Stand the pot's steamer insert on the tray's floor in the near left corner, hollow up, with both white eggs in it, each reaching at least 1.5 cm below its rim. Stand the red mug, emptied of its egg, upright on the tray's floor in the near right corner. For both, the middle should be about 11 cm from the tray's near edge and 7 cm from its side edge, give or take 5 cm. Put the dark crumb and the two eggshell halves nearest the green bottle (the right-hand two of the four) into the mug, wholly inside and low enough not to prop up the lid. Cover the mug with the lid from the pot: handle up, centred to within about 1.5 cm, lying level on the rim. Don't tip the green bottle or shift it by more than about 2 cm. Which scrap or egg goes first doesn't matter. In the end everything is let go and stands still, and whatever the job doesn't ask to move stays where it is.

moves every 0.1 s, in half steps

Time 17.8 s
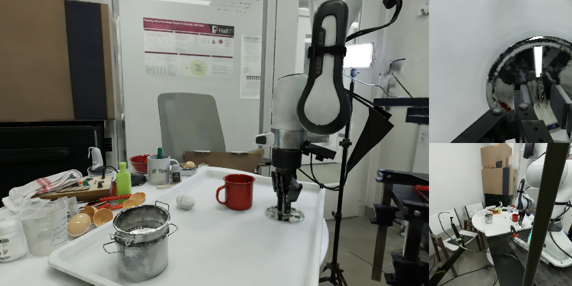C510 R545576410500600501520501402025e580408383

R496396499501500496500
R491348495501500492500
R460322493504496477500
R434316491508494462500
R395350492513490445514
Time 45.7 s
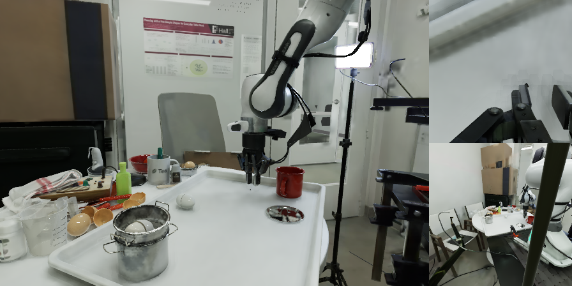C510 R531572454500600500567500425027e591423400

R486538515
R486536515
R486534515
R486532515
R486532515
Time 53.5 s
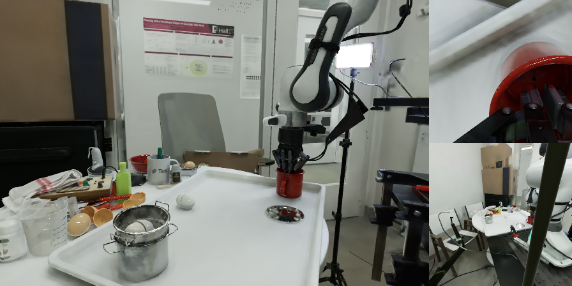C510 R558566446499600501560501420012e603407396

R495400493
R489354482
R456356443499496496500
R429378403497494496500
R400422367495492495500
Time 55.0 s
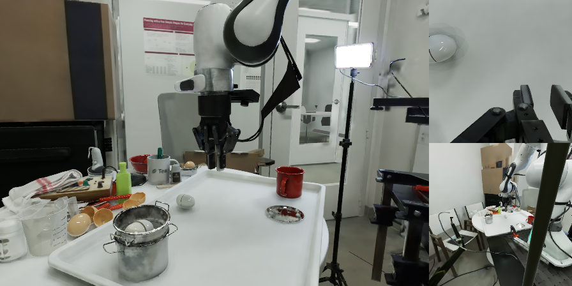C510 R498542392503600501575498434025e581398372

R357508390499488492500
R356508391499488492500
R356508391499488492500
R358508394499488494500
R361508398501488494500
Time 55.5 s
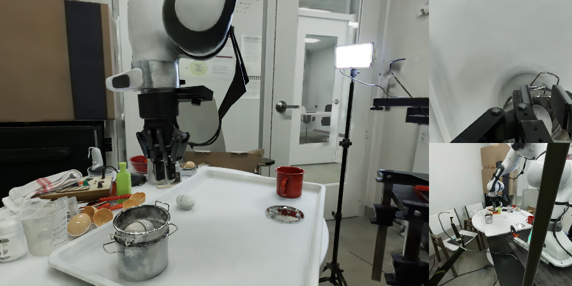C510 R475542371505600500580496441025e568407366

R387510422501490494500
R409510444499494494500
R443510475
R469508497
R487504506
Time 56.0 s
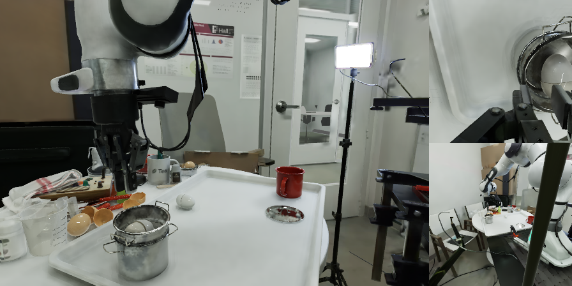C510 R459543359506600501583495444025e559417360

R495500507
R499498504
R501496504
hold
hold
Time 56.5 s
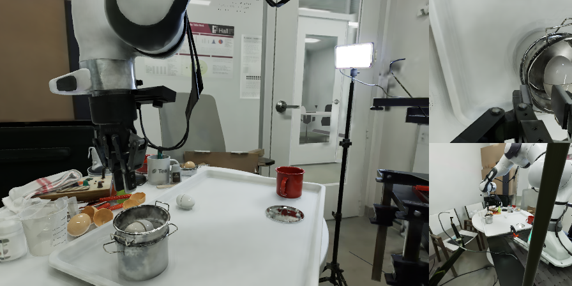C510 R458543360507600501583494444025e558418361

hold
hold
hold
hold
hold
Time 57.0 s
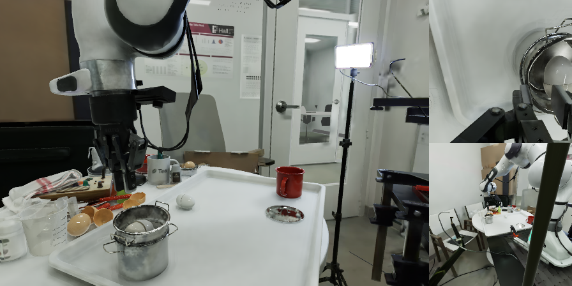C510 R459543360508600500583494444025e558419361

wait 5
R498514500
R496530499
R494550499
R490564500
R486566500
R484562503
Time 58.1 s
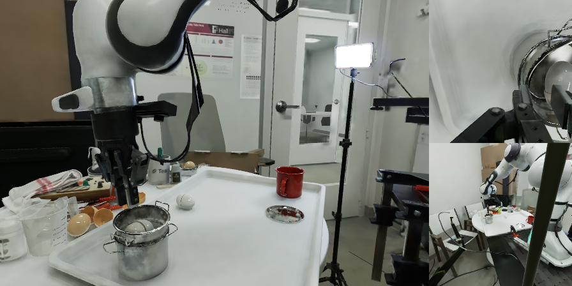C510 R460551359509600499583492445025e556423362

R482548503
R482536503505500505500
R484522503505500505500
R486512502505500503500
R489506504
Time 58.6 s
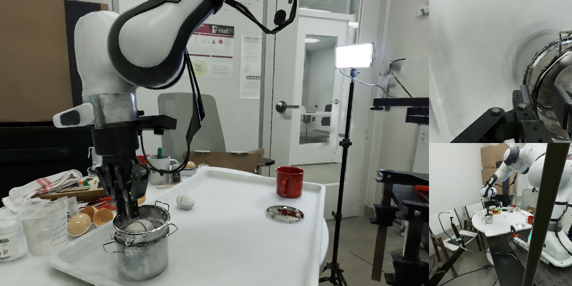C510 R459556359509600499583492445025e555427363

R489504504
R492504503
R494504503
R494504503505500503475
R494502503505500503475
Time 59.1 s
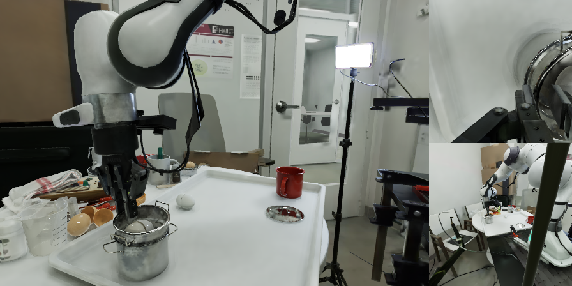C510 R459556359509600499583492445017e555427362

R494502503505500503479
R494502503505500503489
R494502503505500503492
R494502503505500503492
R496482503504502501492
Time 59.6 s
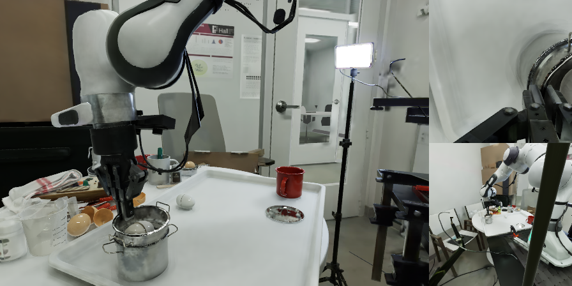C510 R458556359508600500583493445009e555427362

R498460502
R512422498
R527384491498502500492
R578402468495502497492
R628434444490502491492
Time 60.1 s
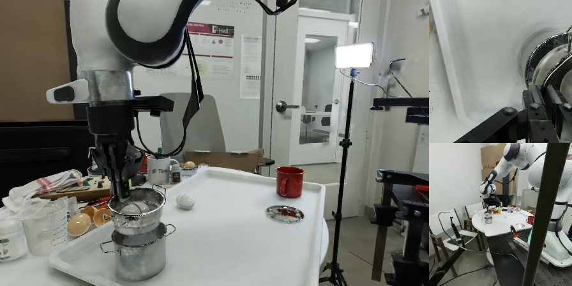C510 R458546359506600503584497445009e557420360

R670478426486502490492
R687508421484504491492
R688532423485504493492
R684542426486504492492
R663550432487504494492
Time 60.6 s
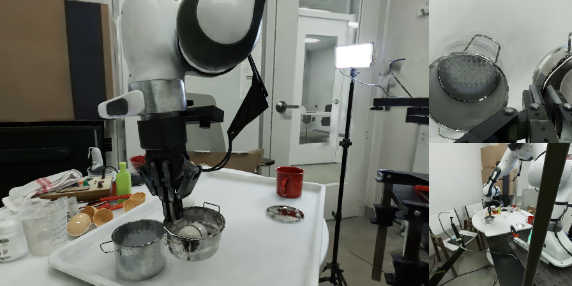C510 R486553347510599496583490446009e565408361

R644556439489504494492
R604554456493502497492
R573552473
R540548485
R520550488
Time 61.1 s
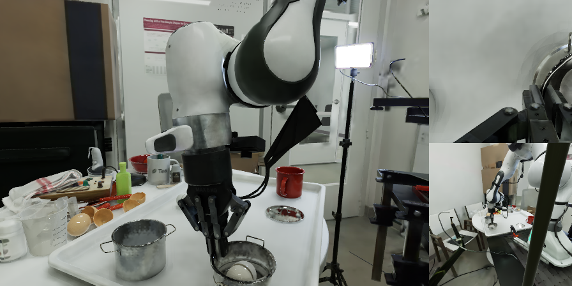C510 R502565341512599493583486445009e565409362

R508540488
R502532487
R496518490
R492508491
R493502493
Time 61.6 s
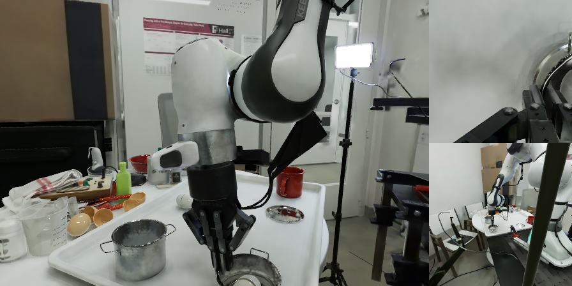C510 R503569340512599493583486446009e562412361

R493502493
R493502493
R495502493
R497502492
R499502494
R499502494498500498540
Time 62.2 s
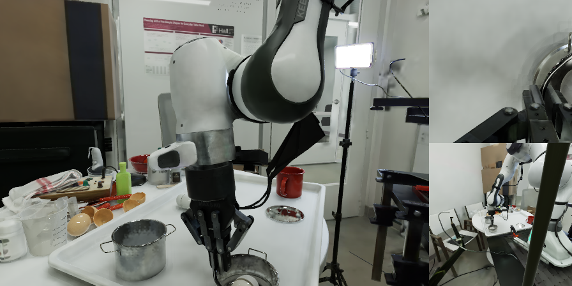C510 R502569340511599493583487446010e562412361

R499500494498500498540
R501500496498500498540
R504498497498500498532
R504496501500500498523
R505494503500500498514
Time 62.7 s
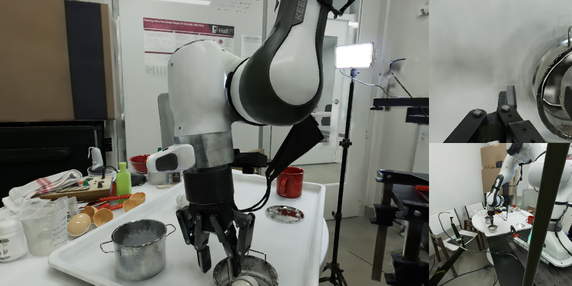C510 R502570339511599493583486446049e562413361

R505468505500502498505
R503444506
R493422542502520500500
R485406578504536501500
R479424615506556501500
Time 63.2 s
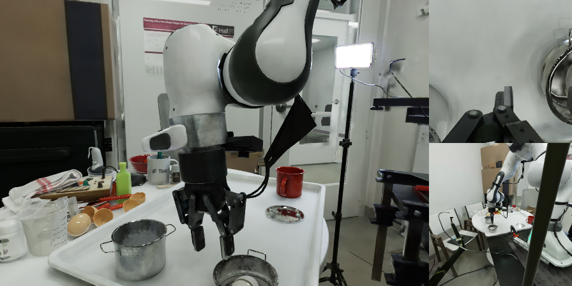C510 R499562345511599492577487437053e565409364

R477448636508568501500
R474472644508574501500
R468490645508576501500
R463496642508576501511
R457500641507578503511
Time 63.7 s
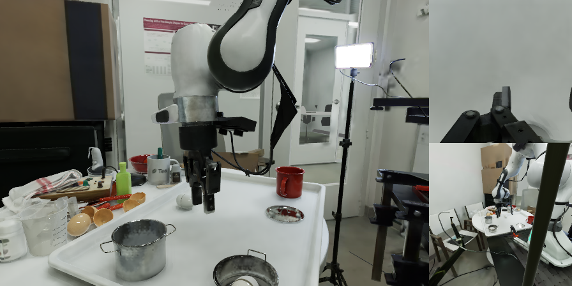C510 R494557371507600495545492411057e569406368

R453506640507578503507
R451510642507578503500
R450512645507578503500
R448512645507578503500
R447512641507576503500
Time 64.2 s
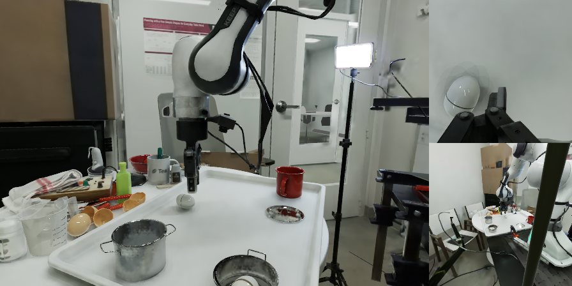C510 R486557401502600499493499400064e568413372

R448512635507572503500
R453512607504558501500
R459512582504546501500
R469510546502528502500
R477508520500516500500
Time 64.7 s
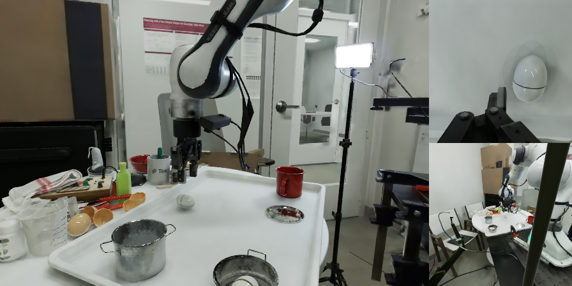C510 R481558419501600501462501407064e565421376

R485506505500508500500
R490502500
R492500499
R494500501
R496500501
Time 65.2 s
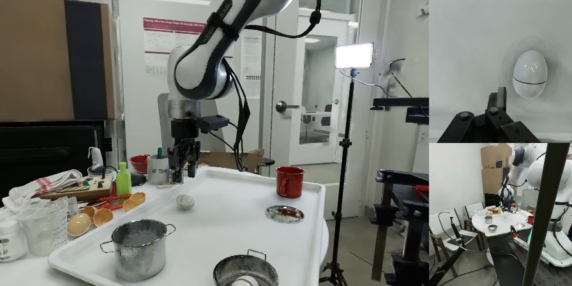C510 R479558420501600501460501409064e564422375

hold
hold
hold
hold
hold
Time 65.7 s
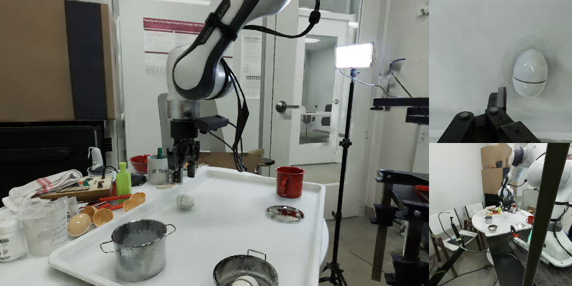C510 R479558420501600501459502409064e563423374

hold
hold
hold
R498518502500502500500
R495536505500504500500
R491558506500508500500
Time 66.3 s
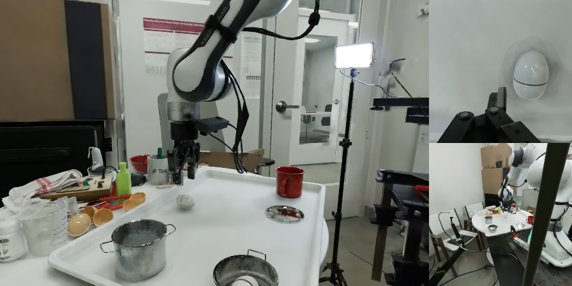C510 R479560420502600501459501409064e563424375

R489574508500512500500
R487576508500514502500
R483572509502516502500
R483556509505512503500
R481540509505510503500
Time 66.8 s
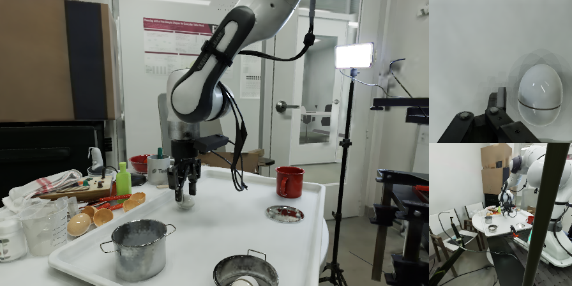C510 R479573420503600499455500411064e560433376

R485522507505508503500
R487510506505508503500
R490502504505508503500
R492500503505506503500
R494500501505506503500
R496500501505506503500
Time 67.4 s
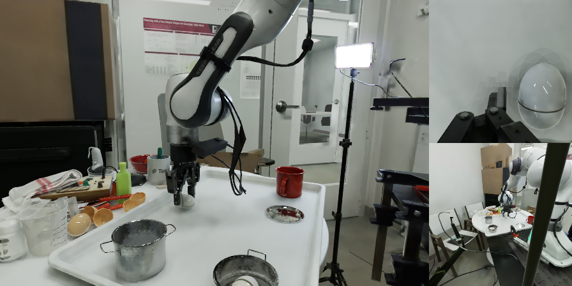C510 R479575420503600499455501411064e559436376

R496500501505506503460
R496498501505506503460
R496498501503506504460
R500500500502506502460
R504500499502504502460
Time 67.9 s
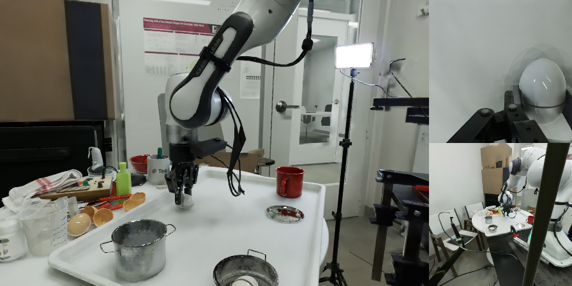C510 R477574421501600501453501412039e559436376

R506500499502502500462
R507476495500498500462
R509452492500496500462
R521434456504476501490
R535420419506458501490
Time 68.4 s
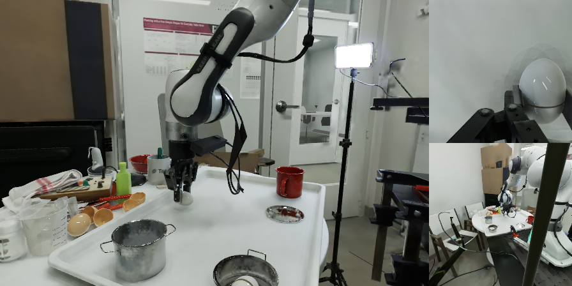C510 R477571419499600502455502411039e559432374

R550424380510438500490
R564432355512426500490
R573438345512418500490
R579442346512416500490
R580444350512416500490
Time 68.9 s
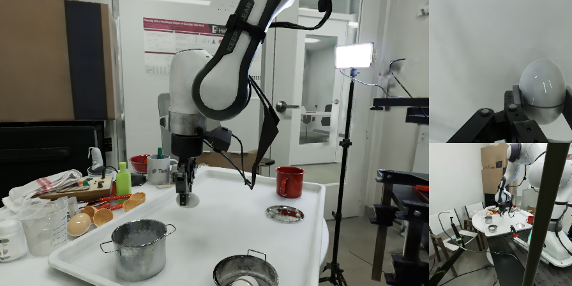C510 R482564395495599509495509401039e562416365

R579442355512416500490
R577442359514416502490
R574442362514416502490
R572444362514416502490
R569446360514416502490
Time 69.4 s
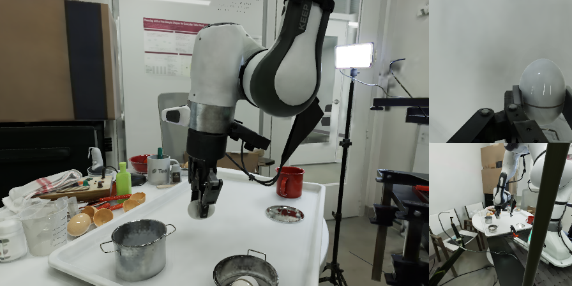C510 R492558368487598513541517411039e565404351

R565454361516414501490
R564464361517414503490
R561484368514418502490
R557502371514424502490
R548510399510440500490
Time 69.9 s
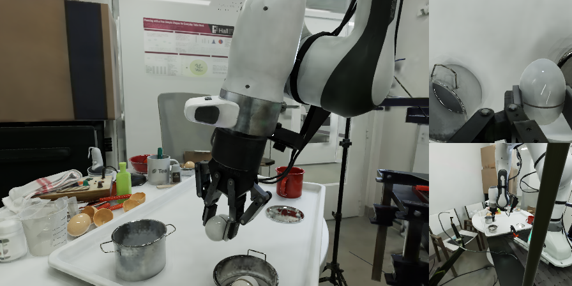C510 R501555343478597513578525442039e566399331

R536516423508452501490
R523516456506470499490
R513514484504480499490
R510510496502488500490
R506506501502490498490
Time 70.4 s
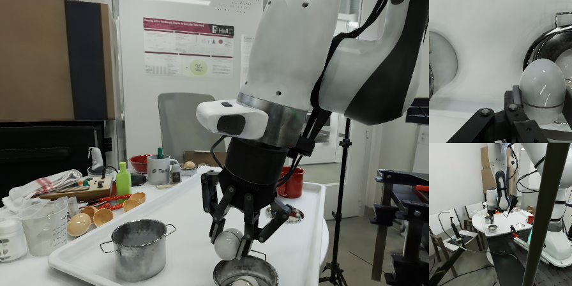C510 R504556336475596513584528454039e566401319

R508504499502492498490
R508504497502492498490
R506502497500494498490
hold
hold
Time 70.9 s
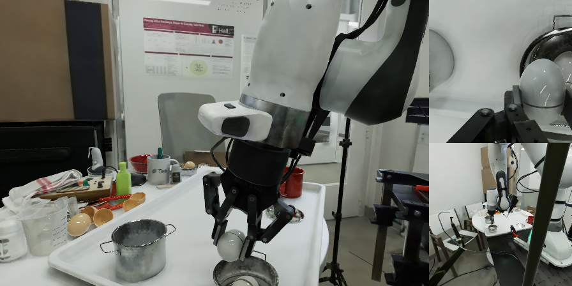C510 R505557335476596512586527457039e566401319

hold
hold
hold
R496518501
R494536501
R490552500
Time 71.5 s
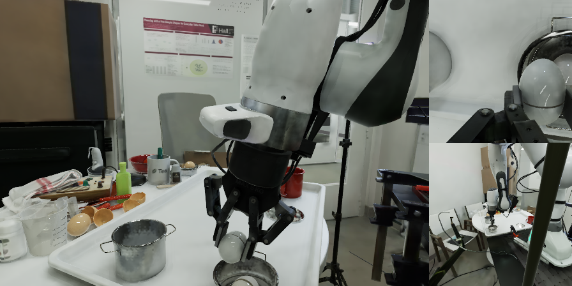C510 R506558335476596512586527457039e565402319

R486562502
R484556503
R482546501
R484530501
R486518498
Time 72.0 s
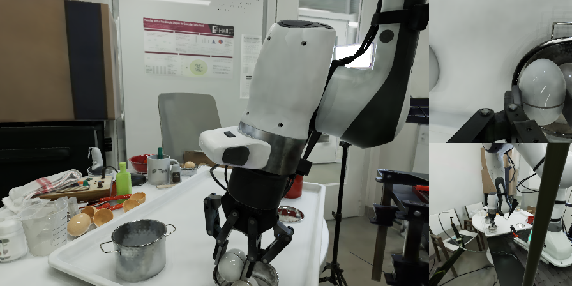C510 R506566336477597511587526458039e560409317

R491512497
R493512497
R495512497502504502540
R497514496502504502540
R499516496502504502540
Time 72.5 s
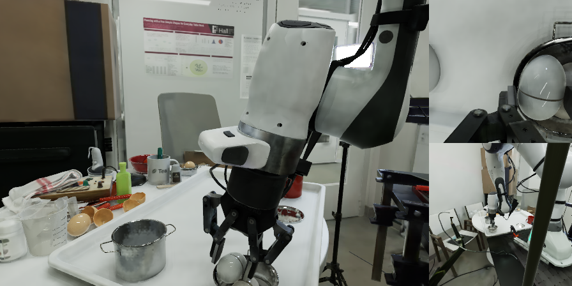C510 R506566336477597511587526458052e560409316

R501520496502504502533
R499518496502504502523
R497514496503504504514
R494482499503502504505
R492454499
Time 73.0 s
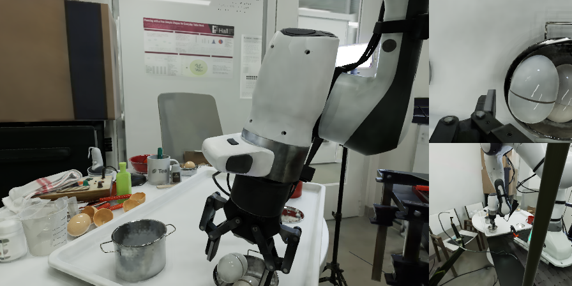C510 R507568335477597510587526458080e560410316

R485408509503508504500
R485366519503514504500
R470380550497536507500
R460404576492554512500
R451442596488568512500
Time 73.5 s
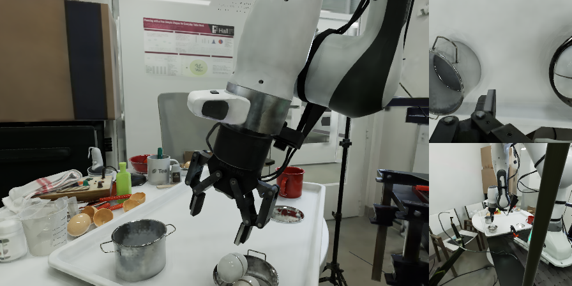C510 R498552343473595513577530444080e567399325

R448472600488574512500
R439490596488578512500
R429494593488578514500
R421498593488578514500
R419502593486578515500
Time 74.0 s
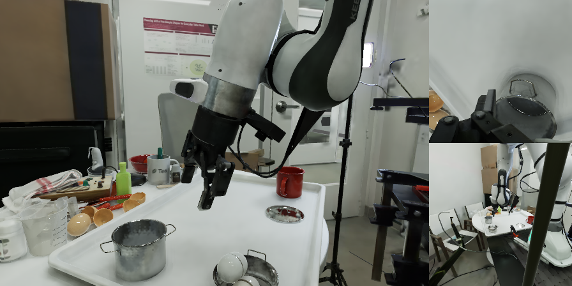C510 R487547363470594519541530414080e566399335

R417506595486578515500
R417508597486578515500
R417508597486580515500
R415510596486580515500
R415510596484578515476
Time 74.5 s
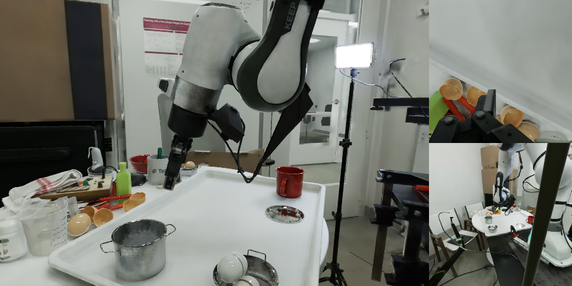C510 R474545383471592526493525403078e562404342

R413512594484578515476
R413514594484578515480
R413514594484578515490
R410530592484578515500
R408544593484578515500
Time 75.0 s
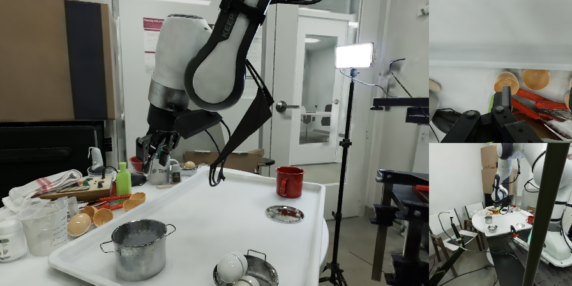C510 R461544403474592531447513416056e557414347

R410568590484574515500
R412586590486572515500
R425588572490558512500
R434580552491546510500
R451558525495528505500
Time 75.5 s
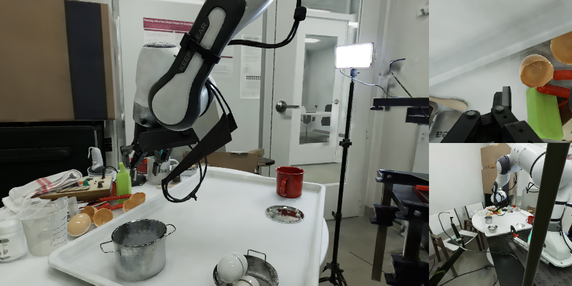C510 R451555418479592534420503441056e550432351

R465536506496516503500
R475518496496510501500
R484510491496508501500
R488506490496506499500
R494508489496506499500
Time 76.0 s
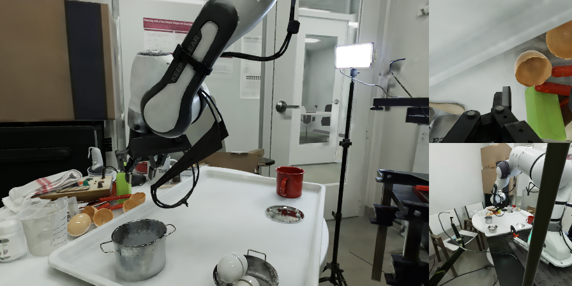C510 R447557420479592534417501444056e549438352

R494508491
R496508490
R499506492
R499502496
hold
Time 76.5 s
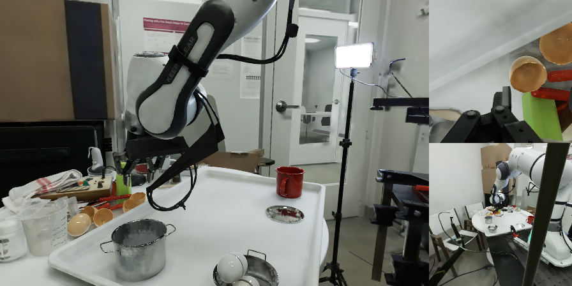C510 R447559418480592533416501445056e548439352

hold
R502498502
hold
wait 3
R495518509502498500500
R487536518502496502500
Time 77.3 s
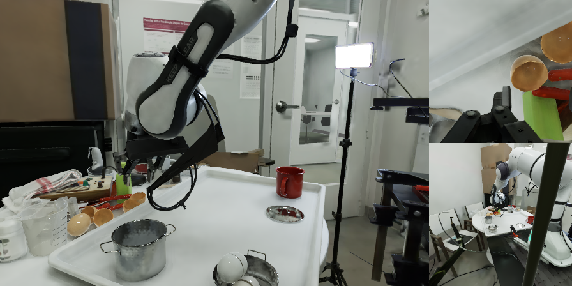C510 R447559419480592533416502445056e548441352

R477558532504494501500
R471574542505492503500
R467578546505490503500
R467576546505490505500
R470558538503490504500
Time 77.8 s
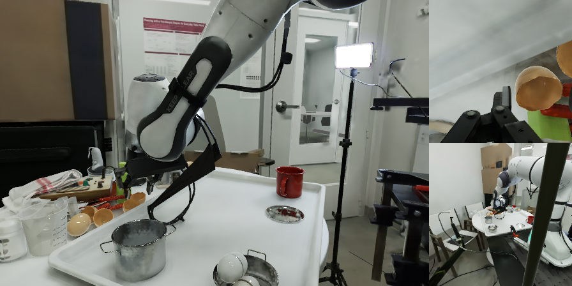C510 R444571424479591535417503444056e548453355

R473540529501492504500
R479520518500492502500
R484508513498494502500
R491502508498494502500
R495500507
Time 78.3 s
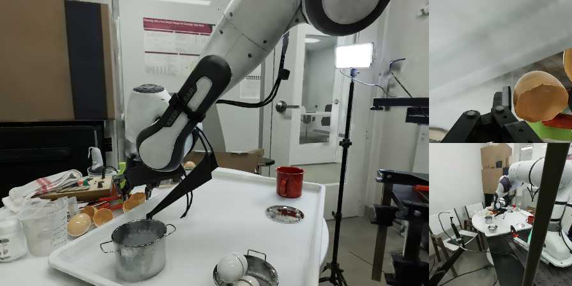C510 R442575425478591536418502443056e549461357

R499500506
R501500506
R501500506498496502460
R501498506498496502460
R501498506498496502460
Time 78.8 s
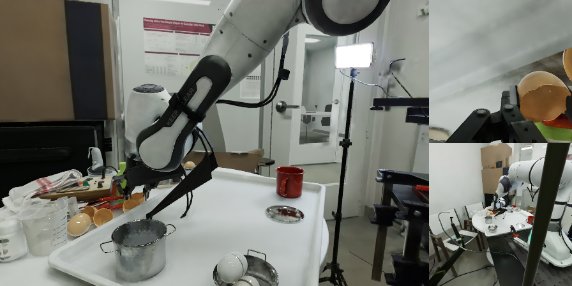C510 R442575425478591536418502443044e549461357

R501498506498496500460
R501498506498496500460
R501498504498496502460
R501476504
R502452502
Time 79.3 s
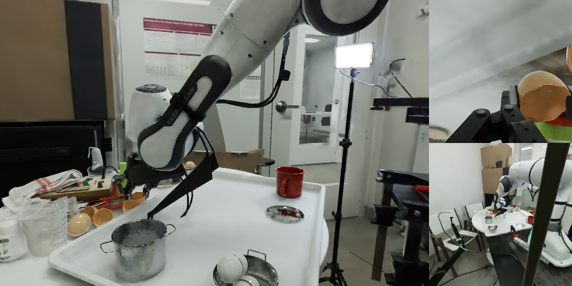C510 R442574426476591535419501442044e549461358

R502412487500486500490
R503380471500474498490
R507398448502456498490
R514430431502442498490
R521468421502436498490
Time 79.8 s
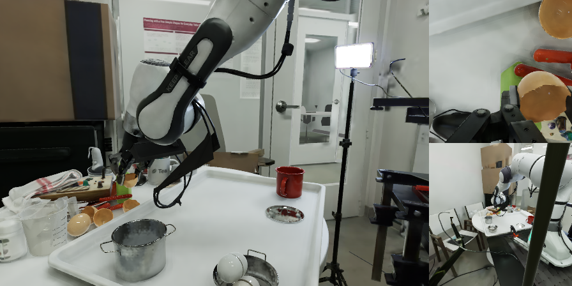C510 R438559421466589530434500425044e550446359

R525496423502434498490
R524502439502446498490
R521502456502460500490
R518496475502476500490
R518494485502486498490
